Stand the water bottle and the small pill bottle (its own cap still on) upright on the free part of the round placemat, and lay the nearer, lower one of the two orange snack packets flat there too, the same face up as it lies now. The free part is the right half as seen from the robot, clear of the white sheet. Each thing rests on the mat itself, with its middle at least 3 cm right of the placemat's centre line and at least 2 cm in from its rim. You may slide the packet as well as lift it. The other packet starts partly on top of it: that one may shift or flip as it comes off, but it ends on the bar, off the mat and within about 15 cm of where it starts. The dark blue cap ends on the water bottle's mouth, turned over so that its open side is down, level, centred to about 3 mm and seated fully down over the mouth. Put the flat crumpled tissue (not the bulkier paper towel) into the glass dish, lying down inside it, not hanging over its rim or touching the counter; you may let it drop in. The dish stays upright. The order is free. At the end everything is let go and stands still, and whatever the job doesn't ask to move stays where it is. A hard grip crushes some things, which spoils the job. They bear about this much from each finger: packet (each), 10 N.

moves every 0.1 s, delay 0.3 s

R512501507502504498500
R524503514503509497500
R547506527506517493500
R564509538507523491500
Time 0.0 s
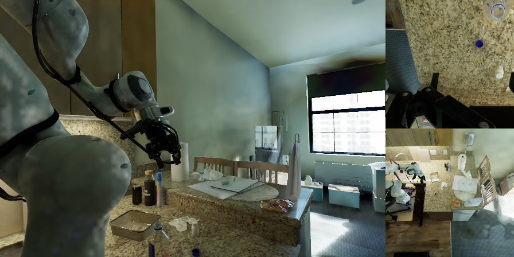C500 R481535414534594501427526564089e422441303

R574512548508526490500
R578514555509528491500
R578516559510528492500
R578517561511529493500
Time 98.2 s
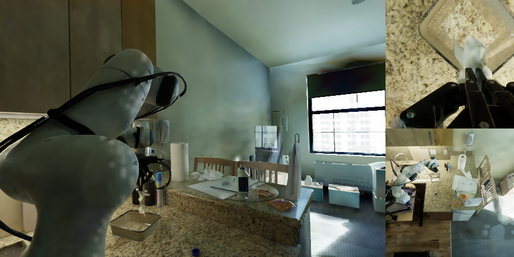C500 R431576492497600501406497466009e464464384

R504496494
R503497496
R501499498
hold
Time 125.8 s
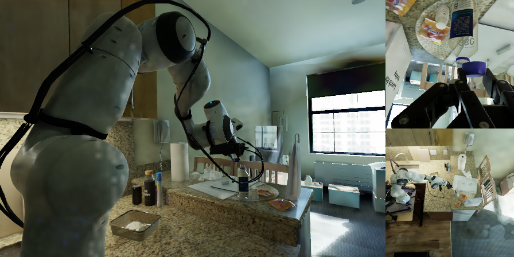C500 R557539487540570559414507550029e478451363

R518505538505500497490
R518505532504500497490
R515503525503500497490
R512502519502500498490
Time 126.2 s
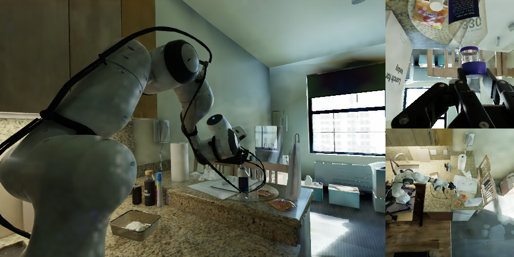C500 R563543498545561566418499557029e480460374

R509500515
R507499513
R506499512
R506499511
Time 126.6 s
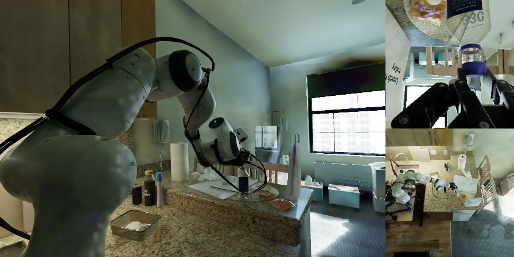C500 R566544502546559567418499557029e482465378

R505500509
R503501506
R502501503
hold
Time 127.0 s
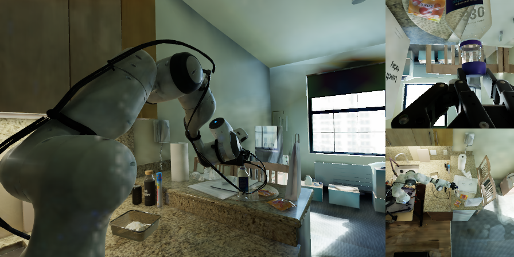C500 R567543503546558567418499557029e483466378

hold
hold
hold
hold
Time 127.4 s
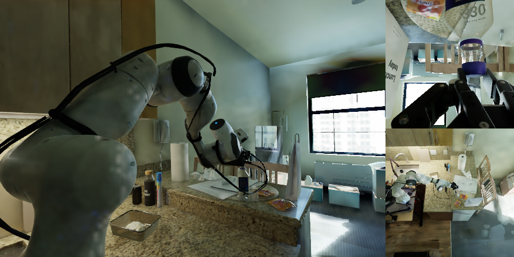C500 R568544505546557568418499557029e483468380

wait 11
R500503498
R500506497
R500509497
R500510499
R500511500
R500511502
R500511502
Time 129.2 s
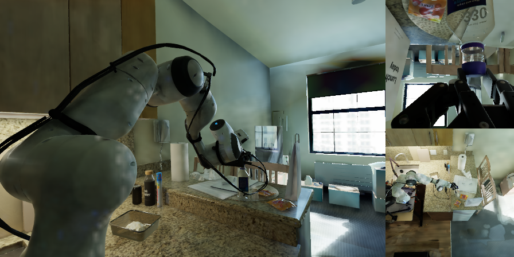C500 R568545504546558567418500557029e483468380

R501512503
R502513504
R502511505
R502508506503499498490
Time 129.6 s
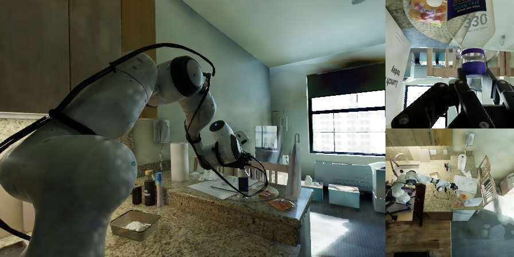C500 R567547503546559566418500557029e483468380

R502505506503499498490
R502504507503499498490
R502504506503499499490
R502504506503498499490
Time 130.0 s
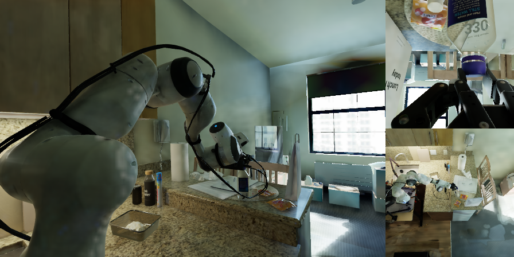C500 R567549503546560565418500558029e483468381

R502504506503499499490
R503504505
R503504503
R503503502
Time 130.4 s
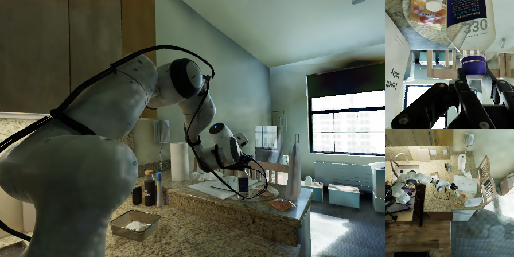C500 R567549503546559567418500557029e483469381

R502503501
R501503500
R500503499
R499502498
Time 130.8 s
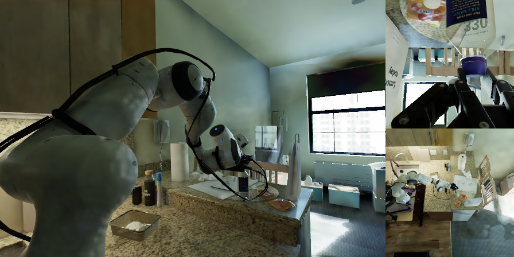C500 R568550505547557568418499557029e483470382

R499502498
R499502498499500500527
R499502498499500500527
R499502498499500500527
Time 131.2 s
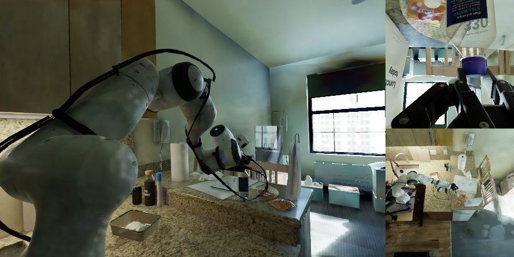C500 R568550505547557568418499557029e483471382

R499500499499500500520
R500494500500500500511
R500490501
R500490501
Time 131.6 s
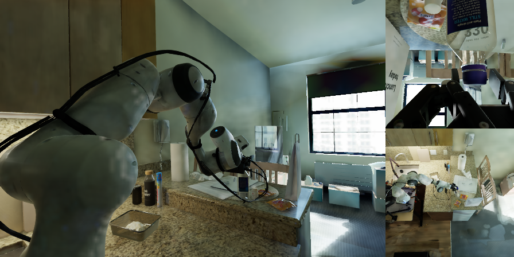C500 R568552504546558567418499557049e484471383

R500491500
R499493500
R499497499
hold
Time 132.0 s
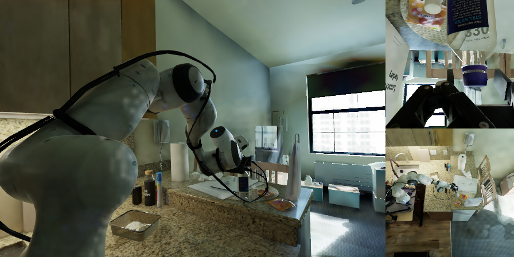C500 R568552505546557567418499557056e484472383

R499502498
R498503499
R494494493
R490484487
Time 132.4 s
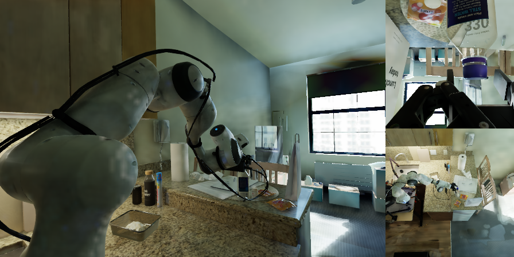C500 R568550505547557568418499557056e483471382

R484475479
R478467472
R473465466
R471465461
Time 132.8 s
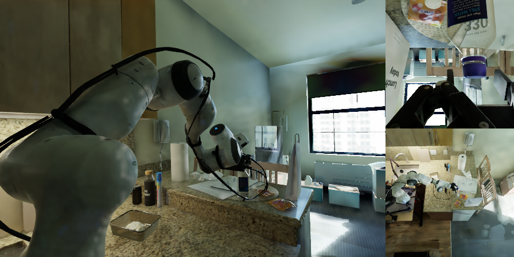C500 R567548504547557567418499557056e482469381

R475471464
R479478468
R486487477
R492495485
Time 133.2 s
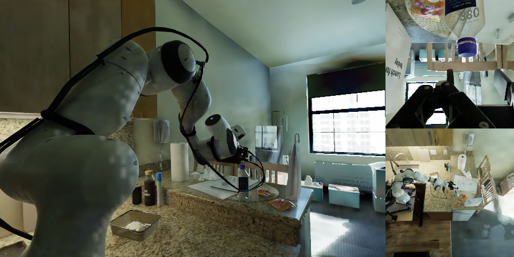C500 R562538497546557568418498558056e478459375

R497499492
R499500496
R500499498
R501498499500499497500
